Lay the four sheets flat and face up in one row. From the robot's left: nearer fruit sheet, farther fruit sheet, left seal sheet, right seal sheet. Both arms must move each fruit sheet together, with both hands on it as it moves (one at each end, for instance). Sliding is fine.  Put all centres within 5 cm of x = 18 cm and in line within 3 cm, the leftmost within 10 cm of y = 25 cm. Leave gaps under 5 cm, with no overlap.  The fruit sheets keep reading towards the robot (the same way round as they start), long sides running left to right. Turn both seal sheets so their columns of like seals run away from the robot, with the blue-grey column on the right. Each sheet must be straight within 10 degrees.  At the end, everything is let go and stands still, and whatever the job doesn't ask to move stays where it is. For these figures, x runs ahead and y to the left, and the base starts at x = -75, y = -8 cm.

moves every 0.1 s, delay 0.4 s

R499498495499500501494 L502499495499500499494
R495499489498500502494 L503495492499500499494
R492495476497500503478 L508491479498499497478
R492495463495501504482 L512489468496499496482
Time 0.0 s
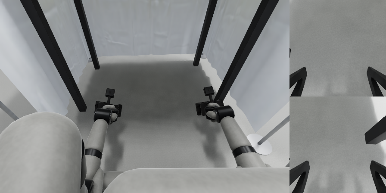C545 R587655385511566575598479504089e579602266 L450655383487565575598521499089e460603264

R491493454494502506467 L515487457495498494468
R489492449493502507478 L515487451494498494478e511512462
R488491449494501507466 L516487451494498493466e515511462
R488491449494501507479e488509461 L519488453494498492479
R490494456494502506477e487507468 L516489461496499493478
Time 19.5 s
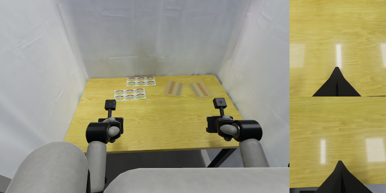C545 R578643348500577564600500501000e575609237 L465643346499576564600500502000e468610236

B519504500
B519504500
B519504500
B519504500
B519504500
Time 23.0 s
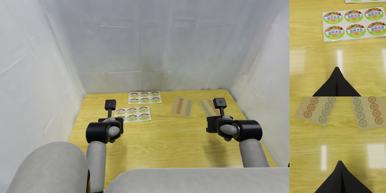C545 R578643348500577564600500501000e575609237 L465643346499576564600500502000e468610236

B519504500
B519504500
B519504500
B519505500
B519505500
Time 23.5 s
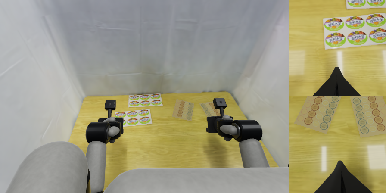C545 R578643348500577564600500501000e575609237 L465643346499576564600500502000e468610236

B519505500
B519504500
B519504500
B520504500
B520504500
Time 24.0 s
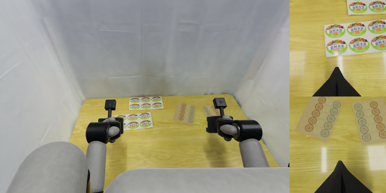C545 R578643348500577564600500501000e575609237 L465643346499576564600500502000e468610236

B520504500
B519504500
B519504500
B519504500
B519504500
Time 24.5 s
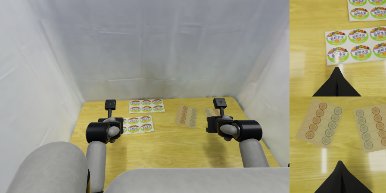C545 R578643348500577564600500501000e575609237 L465643346499576564600500502000e468610236

B519504500
B519504500
B519504500
B519504500
B519504500
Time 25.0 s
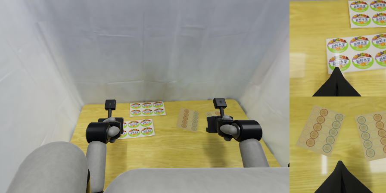C545 R578643348500577564600500501000e575609237 L465643346499576564600500502000e468610236

B519504500
B520504500
B520504500
B520504500
B519505500
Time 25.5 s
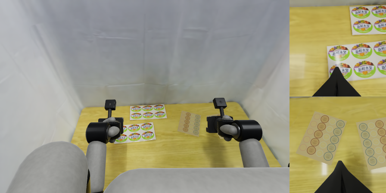C545 R578643348500577564600500501000e575609237 L465643346499576564600500502000e468610236

B519505500
B519504500
B519504500
B514503500
B509502500
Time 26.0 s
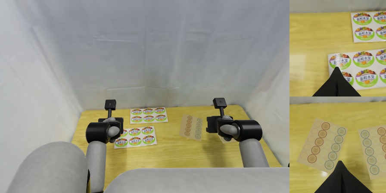C545 R578643348500577564600500501000e575609237 L465643346499576564600500502000e468610236

B505502500
hold
hold
hold
hold
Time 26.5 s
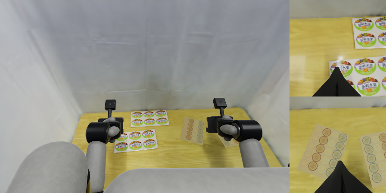C545 R578643348500577564600500501000e575609237 L465643346499576564600500502000e468610236

R505503501499503500514
R510506502498505500506
R523514504495513501510
R534520506492519501500
R542526508490524502516
R545528510490526504512
R546528510491527505518
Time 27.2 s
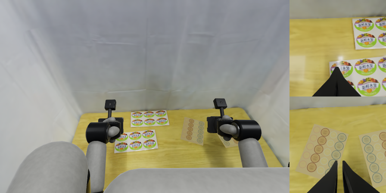C545 R580645348502578562600500496007e573609240 L465643346499576564600500502000e468610236

R542526511491526506512e474483562
R534521512493521505514e480478559
R523514515497516506508
R513508513499511504507
R511504507499508502500
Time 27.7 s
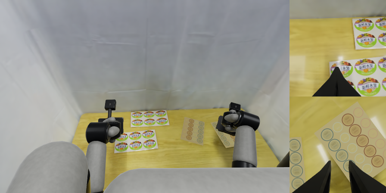C545 R604661350522589540589499453029e562608259 L465643346499576564600500502000e468610236

R504500505499503501500e495489515
Re495494508
R497499503
R496500502
R496500501
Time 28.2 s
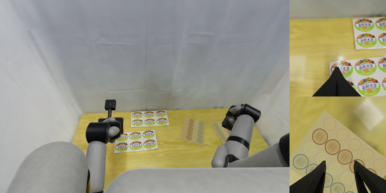C545 R615668353525592529576500434041e559600278 L465643346499576564600500502000e468610236

R497500501
R498499501
hold
hold
hold
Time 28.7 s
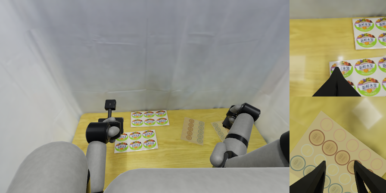C545 R616668353525593528575500434041e558599280 L465643346499576564600500502000e468610236

hold
R500505499
R499511497
R498514496
R500513495
R501510495e494496504
R502507496e494495505
R500506498
R499507499
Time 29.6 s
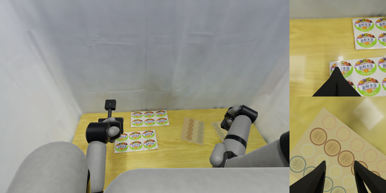C545 R614671354524592529575501434041e557599280 L465643346499576564600500502000e468610236

R500505497
R500505495
R500505495
R500504495
R500504494
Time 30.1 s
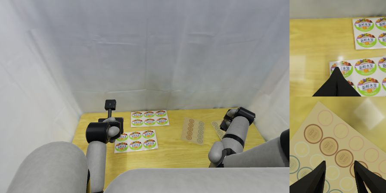C545 R615673354525592530575501434041e556598281 L465643346499576564600500502000e468610236

R500504494
R500504495
R500504495
R500504495
R500504495
R500504495
R500504495
R500504495
R500503494499497500500
R500503493499494500500
R501504490499487500500
R502504488499482500500
R503505485498476499500
R505505482497473499500
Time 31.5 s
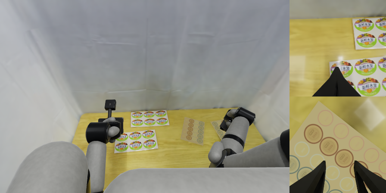C545 R615674354524592531577502436041e557599279 L465643346499576564600500502000e468610236

R506504480496473499500
R508504479494473499500
R507505480492473498500
R506505482492473498500
R505504482492473498500
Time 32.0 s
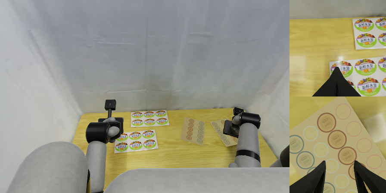C545 R614673353509591540595503470041e570605266 L465643346499576564600500502000e468610236

R504504482491472498500
R502504484490473496500
R501504485489473495500
R501504485490473495500
R501504485490473495500
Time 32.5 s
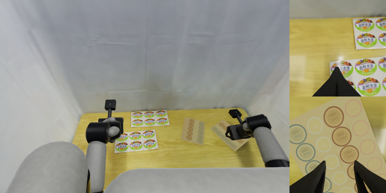C545 R614674348493594532598501519041e592600257 L465643346499576564600500502000e468610236

R500504485490474493500
R500504485490474492500
R499504485491473492500
R499504484492474492500
R499504484494473493500
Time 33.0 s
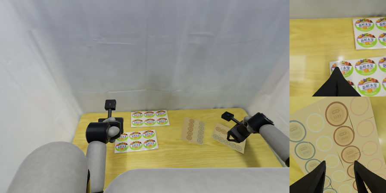C545 R614674344490599514578499562041e606589259 L465643346499576564600500502000e468610236

R498504483495472494500
R498504482496472494500
R497504481496473495500
R497504481497472495500
R497504482497472495500
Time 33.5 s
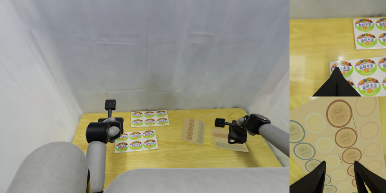C545 R612674341500600502541498591041e612580261 L465643346499576564600500502000e468610236

R497504482498472496500
R497504482498472496500
R497504481498472496500
R496504481498472497500
R497504480499471498500
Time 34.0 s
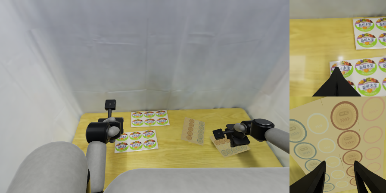C545 R611674337508600503493498600041e616574260 L465643346499576564600500502000e468610236

R497504480499471498500
R497504479498472498500
R497504480498472498500
R497504480498472499500
R497504480498473499500
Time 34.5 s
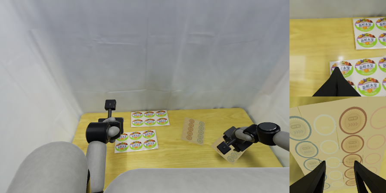C545 R609674332511599510446497584041e619568259 L465643346499576564600500502000e468610236

R497504481498477499500
R497504482497481500500
R497504484497487500500
R498504486497492500500
R498504488497495500500
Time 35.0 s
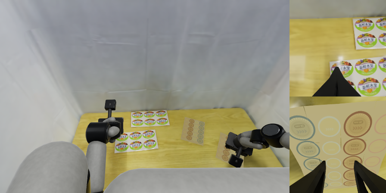C545 R608674328508598516413499550041e621564259 L465643346499576564600500502000e468610236

R498504489497497500500
R499504489
R498504490
R498504490
R498504491
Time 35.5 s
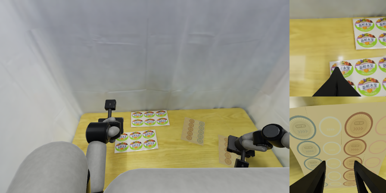C545 R608674326506598516407500536041e621564259 L465643346499576564600500502000e468610236

R498504491
R498504491
R498503491
R498503491
R498503491
R498503491
R498503491
R498504491
R498503491
R499503491498495500500
R500503492498492500500
R502503494497485500500
R504503496497480500500
R505503498498480500500
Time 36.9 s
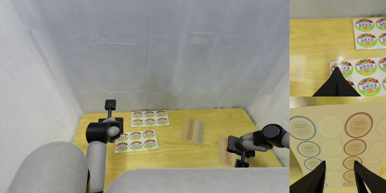C545 R608674326506599516406500534041e621564259 L465643346499576564600500502000e468610236

R505503500498482499500
R505503500498487499500
R504503500499492499500
R504503498500496498500
R503503498
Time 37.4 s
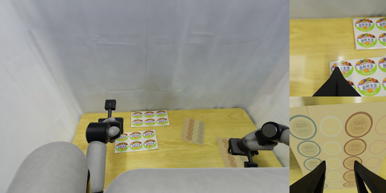C545 R609674325500599514400499505041e620564260 L465643346499576564600500502000e468610236

R502502498
R503502498
R502503498
R502502498
R502502498
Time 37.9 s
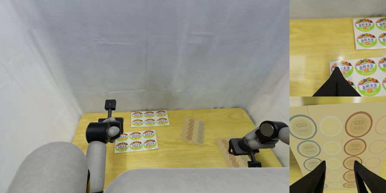C545 R610674325499599513400499495041e620565262 L465643346499576564600500502000e468610236

R503502498
R503502498
R503503497
R503502498
R502502498
R502502498
R502495497
R503488498
R500484500500501500500
R497481506501502500500
R485477516501511500500
R476473525500518500500
R466475534501525501500
R461481540501529501500
R453487543502531502500
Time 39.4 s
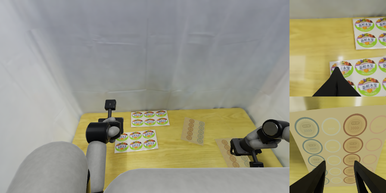C545 R609670323501599511400501500041e621562261 L465643346499576564600500502000e468610236

R453489543502531502500
R455493541501532502500
R455494542501532503500
R456498540501532503500
R456499539502531503500
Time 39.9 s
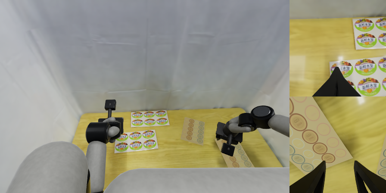C545 R594664336507600506412503548041e617566266 L465643346499576564600500502000e468610236

R461502533502525503500
R468502529502520502500
R482502521502513501500
R488500517502507501500
R496497512502504500500
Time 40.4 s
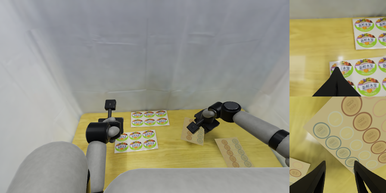C545 R575667352507600501451503587041e604581273 L465643346499576564600500502000e468610236

R499494510502502500500
R500492509
R501492508
R500492508
R500492508
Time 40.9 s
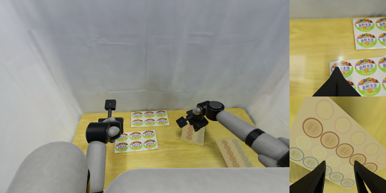C545 R568670357506600499466503594041e594586277 L465643346499576564600500502000e468610236

R500494507
R499496504
R499497502
R499498501
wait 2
R499505500
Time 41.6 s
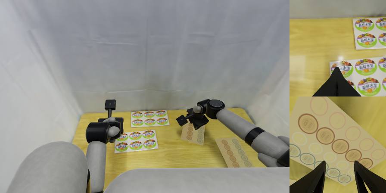C545 R568669359506600500467502594041e594586278 L465643346499576564600500502000e468610236

R498510499
R498514497
R499513497
R499511497
R498509498
R499509498
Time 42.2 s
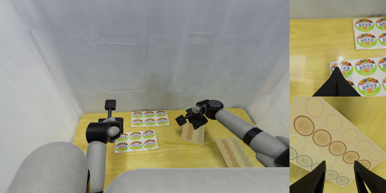C545 R567670360506600501467501595041e593587278 L465643346499576564600500502000e468610236

R500508498
R501506495500499500500
R501505490500498500500
R503505481500495499500
R505505473499493499500
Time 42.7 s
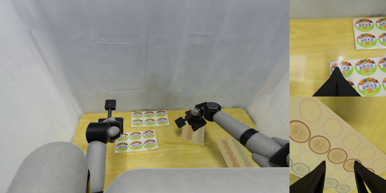C545 R567674360506600501467501595041e591587279 L465643346499576564600500502000e468610236

R508506466499491498500
R509505463498490498500
R508506460498489498500
R508506461499489499500
R508506460499489499500
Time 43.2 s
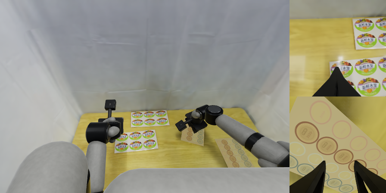C545 R567674355507600504461499592041e595587275 L465643346499576564600500502000e468610236

R509506459498489498500
R508506459498489498500
R509506460498490498500
R509506465498491498500
R508506469498492498500
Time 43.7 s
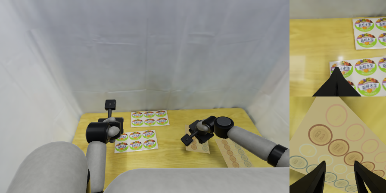C545 R570674341508599508445498584041e606583266 L465643346499576564600500502000e468610236

R505505476498495499500
R504505479497497499500
R503505485497498499500
R503505488497499499500
R502505490
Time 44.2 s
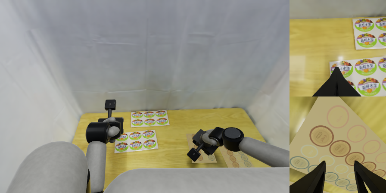C545 R572674329509599510434498575041e613578260 L465643346499576564600500502000e468610236

R501505490
R501505490
R501505491
R501504491
R501504492
R501504492
R501504493
R501503493
R501503493
R501503493
R501503493
R501503493
R501503494
R501503494
R501503494
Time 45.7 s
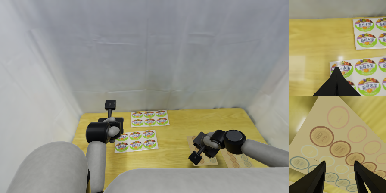C545 R572674326509599510432499574041e614576259 L465643346499576564600500502000e468610236

R501503494
R501503494
R502503493
R504503492
R506503490499499500500
R508504489
R508504489
R507504490
R506497491
R505490492
R501485497 L500503499499501500500
R497480506500503500500 L500507498497502499500
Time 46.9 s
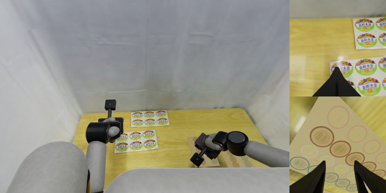C545 R573674325508599511431498572041e615575258 L465643346499576564600500502000e468610236

R483475513497511502496 L501513497495503499500
R471470519495518503500 L502516497494504499500e497499504
R453472527494524506491 L503517497494504499500
R442476530494528508493 L502516497494503499500
R441482531494530510490 L503514497495503499500
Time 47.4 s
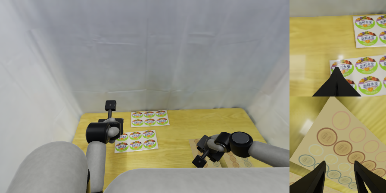C545 R574671320510599504434504575041e616573258 L465645346500578563600500500000e467610236

R443487530494531511493 L502513497496503499500
R443490529494531512490e461520529 L503514497495504499500
R441490529495530513493e461514529 L503514497495504499500
R443492530497529513490 L503512498495503499500
R440494529498529514493 L503513498495503499500
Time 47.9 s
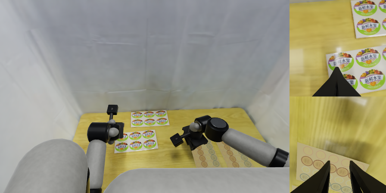C545 R553663327499599486472513595026e604585264 L466653344504583555600498495000e465610238

R443499526499530514493 L503514498495503499500e488495508
R443501524500529514500e450519502 L503515497495504499500e487495508
R452504519500524513500e456515499 L500514497495503501500
R461505517500519510500 L501514498495503500500
R477506513501513506495 L502512498496503499500
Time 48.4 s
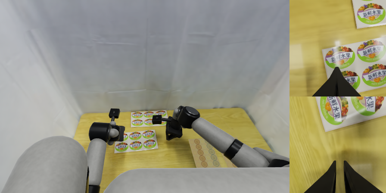C545 R526663338471595485520521596010e584595272 L467660342508588547599496490000e462609241

R485504508501507505495 L500510499496503500500
R496500507501504503500 L501505500
R500497507500503501500
R499494508
R499494508
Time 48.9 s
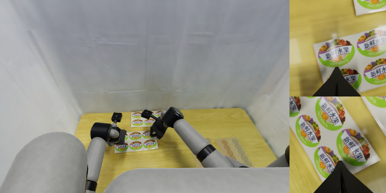C545 R508668343454589497545527585000e565602270 L468668340511592539599494486000e458607244

R500494508
R501494508
R501495506
R501497503
R500498502
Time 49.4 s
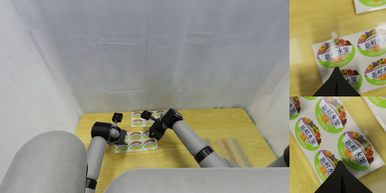C545 R507669343453588497546528584000e564603270 L468669340512592538599494485000e457607245

R500498502
hold
hold
hold
hold
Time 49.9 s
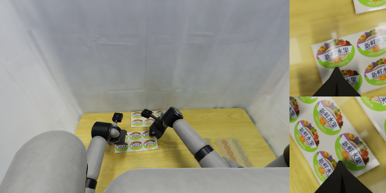C545 R507668344453588498547527584000e563603270 L468669340512592538599494485000e457607245

R500505500 L499505500
R499511501 L499510500
R498513499 L499512501
R497511499 L500510502
R498509499 L499507502
R500508499 L499505502
R501505499 L497507499
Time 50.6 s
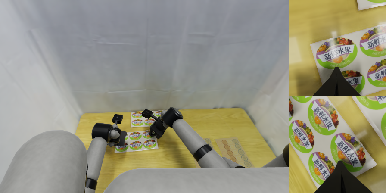C545 R507671345453588498548527583000e562603271 L468672340512592537599494485000e457607245

R503506499 L496508498
R503506498 L496506498
R503505497 L496506496
R503505497 L496506496
R503505497 L497506496
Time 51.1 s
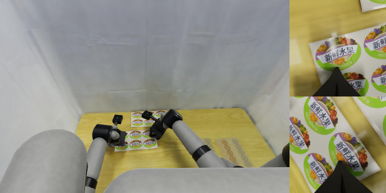C545 R507674346452588499548527584000e561603271 L468674341512592538599494484000e457607246

R503505497 L497506496
R503505497 L497506496
R502504497 L497506496
R502504497 L496506496
R502504497 L496506496
R502504497 L497506496
R502504497 L497506496
R502504497 L497506496
R502504497 L496506496
R502504497 L496506496
R502504497 L497506495
R501504497 L497506496
R499503495 L494504493
R496503492500498499500 L491502491499498501500
R489503484500496499500 L484502484499497501500
R482502479500495500500 L478503479499496500500
R477503471499494500500 L475504475499496500500
R477503471499494499500 L476503473499496500500
R475503469499493499500 L475504471499496500500
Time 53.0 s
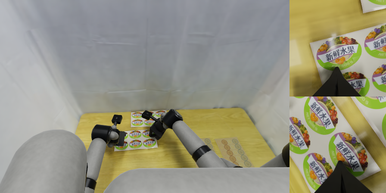C545 R506674346452588499547527584000e561603271 L466673341512591539599494485000e456607244

R475503469499493499500 L475504472499497499500
R474503468499493500500 L475504472499497499500
R474503468498493500500 L476504472499496500500
R479503472498494500500 L481504475499496500500
R482504476499495500500 L485504479498497499500
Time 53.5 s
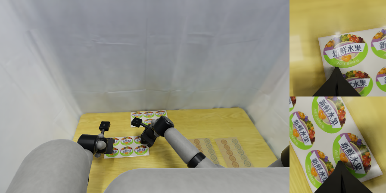C545 R495674335452588495538526589000e559604267 L453673331508591540599495491000e454606234

R489504482499497499500 L491503484
R491504484498498499500 L493503487
R496504488 L498503491
R498504491 L500503493
R499504491 L501503494
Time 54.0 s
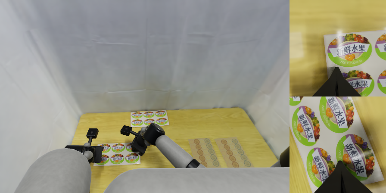C545 R485674325453588491530526592000e557605264 L442674322506591540600495496000e452604226

R499504492 L501503494
R499504492 L501503494
R499503492 L501503494
R499503493 L501503495
R499503494 L500502496
